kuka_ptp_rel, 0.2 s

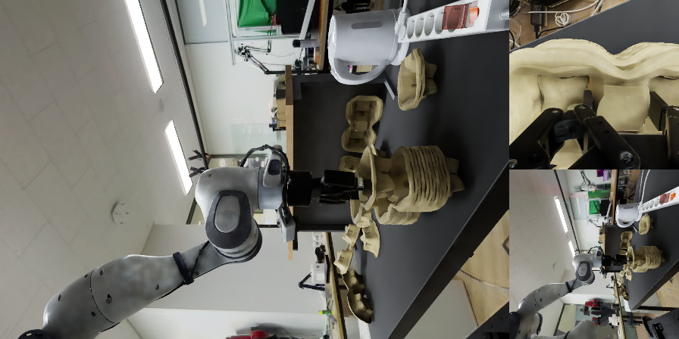R joints -70 -2 51 -152 2 149 2, 390 -135 138, -4 1 -100, 40 92 -1, 56. Camera -30 -588 298, 73 68 11, 7 9 -99

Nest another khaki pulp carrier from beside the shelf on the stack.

PTP_REL {A1 0.21, A2 2.68, A3 -1.08, A4 -0.04, A5 -4.91, A6 1.72, A7 3.32}
GRIP(16.0)
